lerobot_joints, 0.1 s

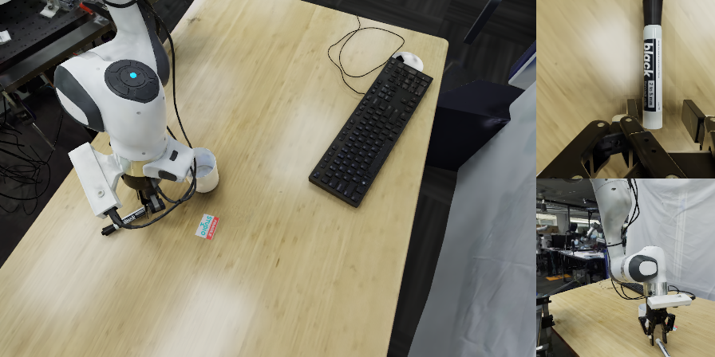R joints 10 58 -15 -110 -3 164 -71, 537 -104 21, -8 -24 -97, -96 28 1, 46. Camera 911 -143 705, -29 34 -90, 75 66 1
{"j1.pos": 9.8, "j2.pos": 58.0, "j3.pos": -14.7, "j4.pos": -110.3, "j5.pos": -2.8, "j6.pos": 163.7, "j7.pos": -70.6, "grip.pos": 52}

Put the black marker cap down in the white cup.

{"j1.pos": 10.4, "j2.pos": 59.1, "j3.pos": -15.1, "j4.pos": -109.0, "j5.pos": -3.4, "j6.pos": 163.8, "j7.pos": -69.9, "grip.pos": 53}
